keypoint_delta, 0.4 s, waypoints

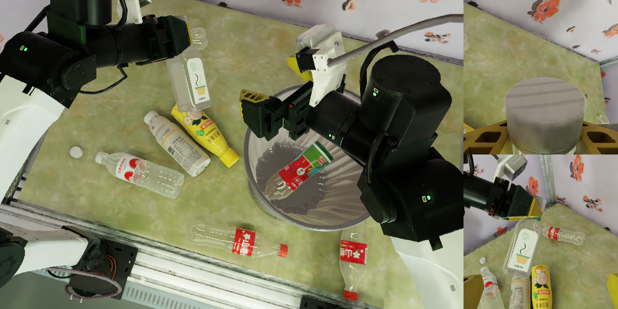R 60 390 211, -65 35 67, 75 17 64, 92. L -91 464 333, 63 58 52, 75 -62 -22, 33. Camera 773, 1 97 25, 100 -1 0

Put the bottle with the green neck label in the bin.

R500500500497499497503500503 L529454479504441524544425524
